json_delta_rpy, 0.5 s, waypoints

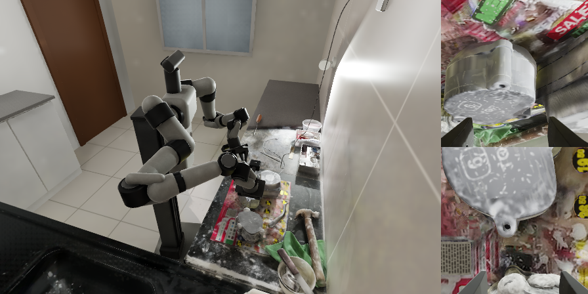R 365 -228 128, 10 40 -91, 98 -21 1, 40. L 321 -38 122, 33 -43 -84, 78 62 -1, 42. Base. Camera 310 -889 803, -8 82 -56, 100 10 0

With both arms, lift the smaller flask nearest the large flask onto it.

{"right": {"position": {"x": -3.4, "y": 3.3, "z": -6.3}, "rotation": {"roll": 0.4, "pitch": 0.7, "yaw": 0.8}, "grip": 0.45}, "left": {"position": {"x": -3.0, "y": -7.1, "z": -14.3}, "rotation": {"roll": -1.1, "pitch": -0.5, "yaw": -1.7}, "grip": 0.47}}
